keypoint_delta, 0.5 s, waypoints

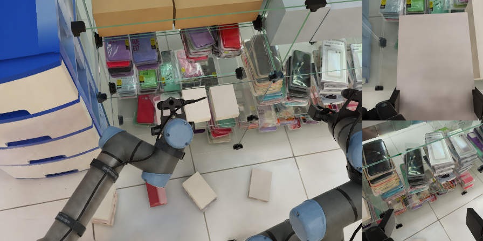R 442 863 395, 20 75 64, 95 0 -30, 88. L 7 1154 460, -7 90 43, 99 0 16, 80. Camera 1527, 3 92 39, 100 -4 0

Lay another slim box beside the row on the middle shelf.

R501501499500500501500500502 L495510530491500498509500502
